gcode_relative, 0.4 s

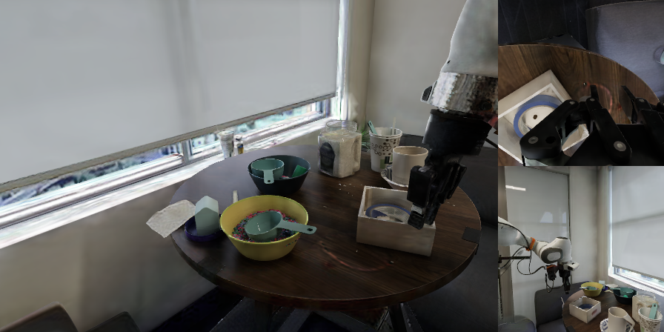R 417 154 114, 11 21 -97, 12 97 22, 33. Camera 291 621 393, 69 -61 -38, -68 -73 -7

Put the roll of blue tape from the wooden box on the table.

G91 G1 X33.9 Y-33.2 Z4.4 A0.6 B1.7 C-5.7 S33.7
